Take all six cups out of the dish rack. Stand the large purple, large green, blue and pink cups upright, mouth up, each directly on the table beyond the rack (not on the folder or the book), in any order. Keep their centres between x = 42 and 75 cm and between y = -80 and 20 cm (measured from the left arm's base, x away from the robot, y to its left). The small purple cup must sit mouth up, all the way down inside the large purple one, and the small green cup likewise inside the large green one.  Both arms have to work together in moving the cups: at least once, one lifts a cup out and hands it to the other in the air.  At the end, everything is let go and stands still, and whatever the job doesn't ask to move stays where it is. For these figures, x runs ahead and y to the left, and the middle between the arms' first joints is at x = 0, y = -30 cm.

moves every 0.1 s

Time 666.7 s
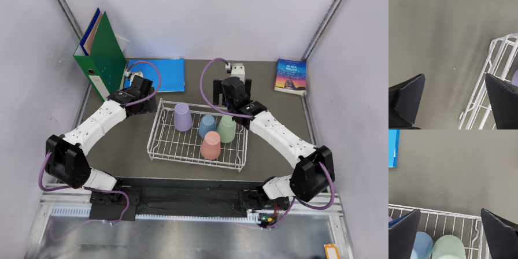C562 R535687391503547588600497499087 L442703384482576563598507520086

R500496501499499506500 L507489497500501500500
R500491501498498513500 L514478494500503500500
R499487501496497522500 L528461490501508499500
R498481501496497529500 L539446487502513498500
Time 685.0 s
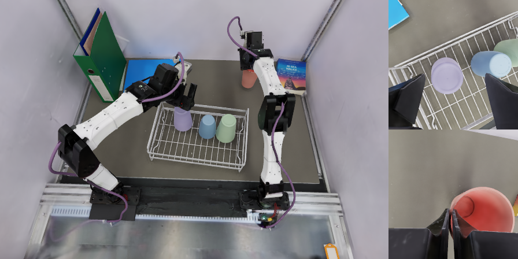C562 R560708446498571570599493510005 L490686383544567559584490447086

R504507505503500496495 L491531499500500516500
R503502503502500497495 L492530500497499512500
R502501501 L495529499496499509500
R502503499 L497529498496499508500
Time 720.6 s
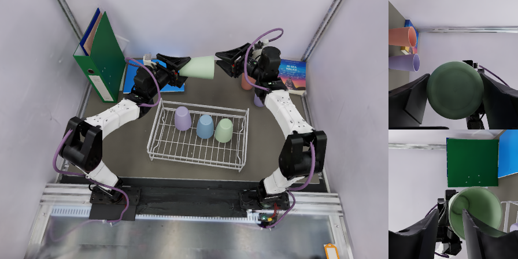C562 R520654407431509572511599498034 L494664408561503579501400503070

R486506505
R488506505
R491506506
R491505506
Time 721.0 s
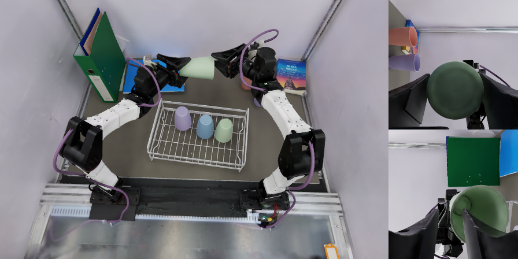C562 R517654407431509572511599498034 L494665408561503579501400503070

R490505506
R489504505
R490503505
R494501505
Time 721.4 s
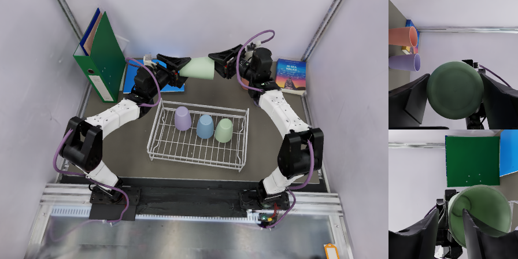C562 R515655407431510572511599497034 L494665408561503579501400503070

R497500505
R498500505
R498500505
R498500505
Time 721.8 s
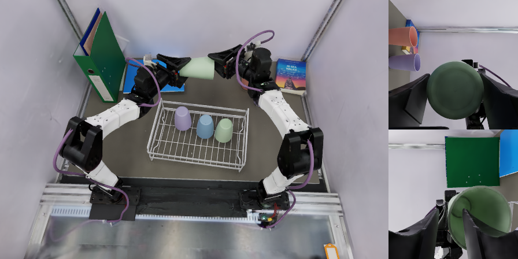C562 R514656407432510572511599497034 L494665408561503579501400503070

R498500504
R498498503
R498496501
R499494500
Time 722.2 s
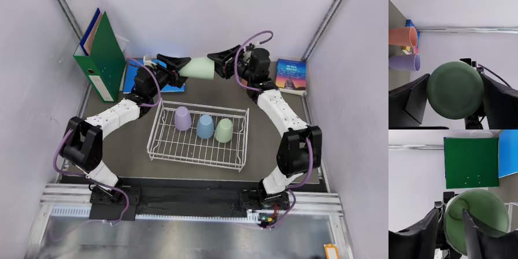C562 R514657408432510573511599496034 L494665408561503579501400503070

R500495500
R500496500
R500498500
hold
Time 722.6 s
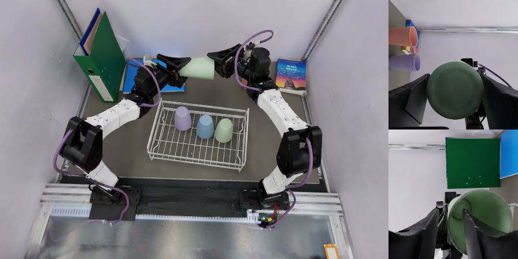C562 R514656408432509573510599497034 L494665408561503579501400503070

hold
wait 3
R500500500500500500465
R500501500500500499465
R500500500500500500478
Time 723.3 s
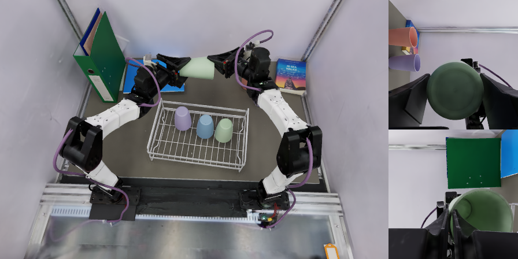C562 R514655408432509573510599497006 L494665408561503579501400503070

R501501500501500499494
R501500500501500499494
R501500500501500499494
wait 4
L500499500500500500517
L500500500500500500517
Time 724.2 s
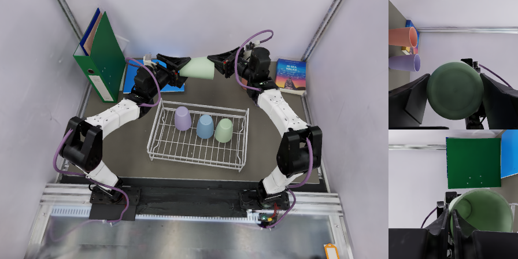C562 R514655408432509573510599497006 L494665408561503579501400503077

L500500500500500500516
hold
L500503499
L500503499
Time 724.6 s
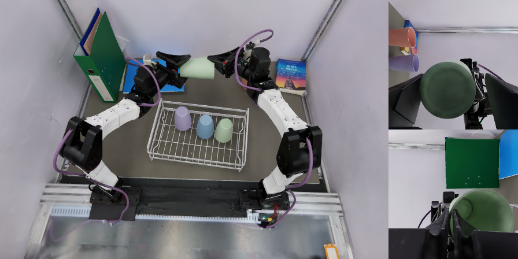C562 R514656408432509573512599499006 L494664408561502580501400502085

L500503500
R513500500 L490503499
R526500500 L481503498
R538503502500498496494 L489506488501504507500
R545506504501497491494 L500509477504508513500
R539514503504493480494 L514511466508514523500
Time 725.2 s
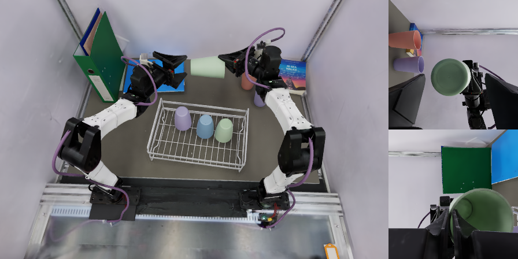C562 R526657411435513575516599497006 L490665408561505579506400501085

R529519502507488472494 L519516463511517530500
R521532503508486465494 L522524463512520535500
R518547503506485462494 L521527465512521537500
R516557501505486460494 L520525467514521537500
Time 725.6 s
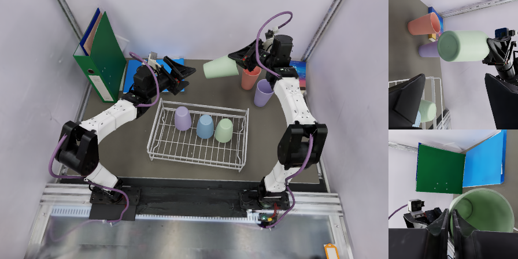C562 R535661415436526572545589508006 L496671400570517569533406489085

R516558501505486459494 L519523467515522537500
R515556500506487459494 L518525467515522538500
R516554503508488458494 L517527469514522539500
R516554503508489458494 L515530470514521539500
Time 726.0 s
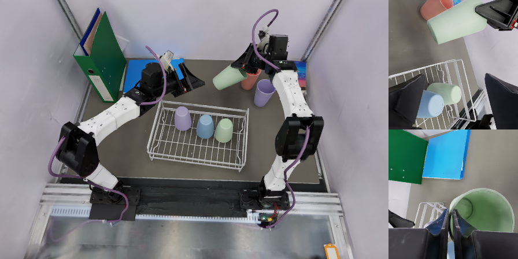C562 R539674417441544568571569517006 L502675392575529560554422470085

R513554503509489457494 L514537472513521539500
R509553502509488457494 L512545474512520541500
R508552503509488457494 L510548477511519542500
R510553503509489458494 L508546478512518542500
